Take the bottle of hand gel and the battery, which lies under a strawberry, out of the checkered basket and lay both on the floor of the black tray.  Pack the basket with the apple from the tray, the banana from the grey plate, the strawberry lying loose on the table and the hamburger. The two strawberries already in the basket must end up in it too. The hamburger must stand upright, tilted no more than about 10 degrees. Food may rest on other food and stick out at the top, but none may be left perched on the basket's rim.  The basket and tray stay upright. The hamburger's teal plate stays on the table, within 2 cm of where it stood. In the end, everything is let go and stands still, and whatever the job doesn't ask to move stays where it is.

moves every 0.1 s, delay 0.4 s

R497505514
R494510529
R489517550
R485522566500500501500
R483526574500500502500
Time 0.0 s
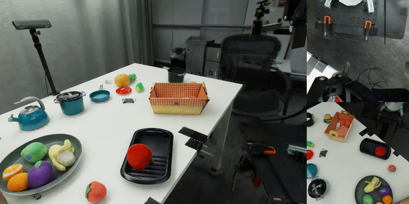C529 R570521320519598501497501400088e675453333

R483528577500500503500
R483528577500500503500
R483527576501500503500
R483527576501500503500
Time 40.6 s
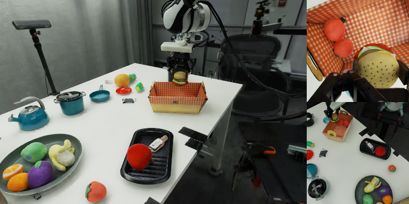C529 R535586454500600501412500548063e585464364

R494520507
R493511506
R494502503
R496497500
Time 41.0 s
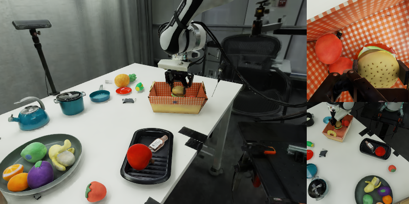C529 R534601452501600501414500551063e580469365

R498497497
R499497496
R500497496
R500497496
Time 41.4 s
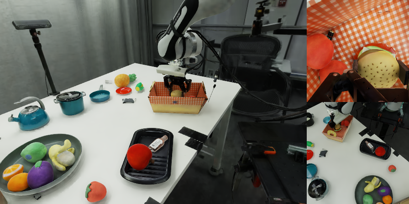C529 R533606455501600501414500552063e577474368

R500497496
R500497496
R500497496
R501498497
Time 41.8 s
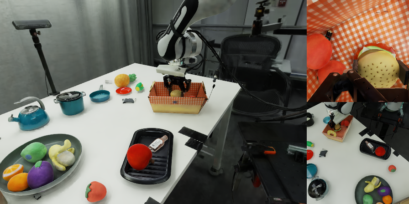C529 R532606455500600501414500552063e577474368

R501498498
R501498499
R501498499
R501498499
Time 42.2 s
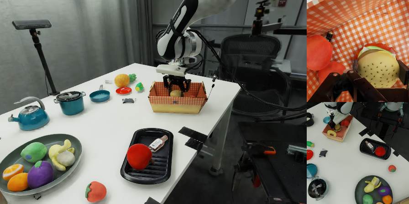C529 R532606454500600499414501552063e577474368

R501498499
R501498499
R501498500
R501498500
R501498500
R501498500
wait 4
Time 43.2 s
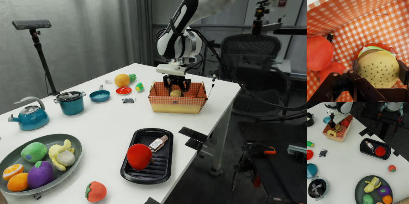C529 R532606454500600499414501552063e577474368

hold
hold
hold
hold
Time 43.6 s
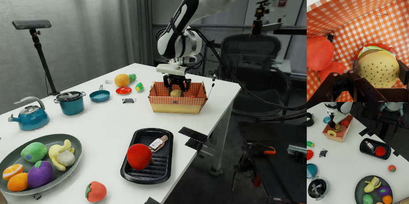C529 R532605454500600499415501552063e577473368

R500500501501500500514
R500500501501500500513
R500500501501500500513
R500500501501500500507
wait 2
